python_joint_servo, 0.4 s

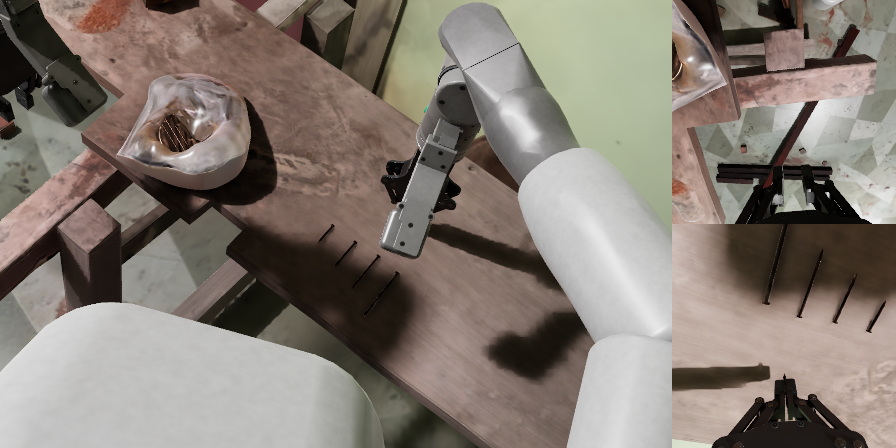R joints 93 6 -121 -38 0 -55 58, 554 -113 25, 0 0 -100, 7 100 0, 2. L joints -121 46 135 -78 -25 -4 -75, 480 326 111, 0 -1 -100, -90 43 0, 18. Camera -5 -7 876, 52 -3 -86, 24 -96 17
right.servo_j([1.621, 0.111, -2.115, -0.669, 0.000, -0.957, 1.006])
right.gripper.move(0.002)
left.servo_j([-2.103, 0.800, 2.352, -1.366, -0.431, -0.062, -1.304])
left.gripper.move(0.018)

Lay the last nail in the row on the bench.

right.servo_j([1.612, -0.029, -2.076, -0.689, 0.210, -0.592, 1.195])
right.gripper.move(0.000)
